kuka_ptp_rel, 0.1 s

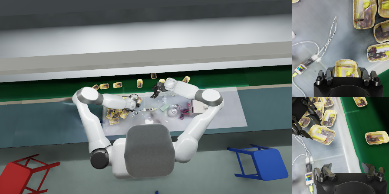R joints 37 47 -103 89 67 -17 -30, 506 -98 117, 9 47 -88, 98 -20 -1, 80. L joints 139 73 -67 -106 48 -13 31, 428 48 77, 24 -12 -96, 60 80 4, 58. Camera 53 -32 1374, 32 -1 -95, -6 -100 -1

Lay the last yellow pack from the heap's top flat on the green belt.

R: PTP_REL {A1 0.31, A2 1.53, A3 -0.31, A4 -0.51, A5 -1.94, A6 1.72, A7 -2.32}
R: GRIP(81.2)
L: PTP_REL {A1 -0.14, A2 0.50, A3 0.50, A4 1.13, A5 3.70, A6 -1.10, A7 -3.56}
L: GRIP(40.4)
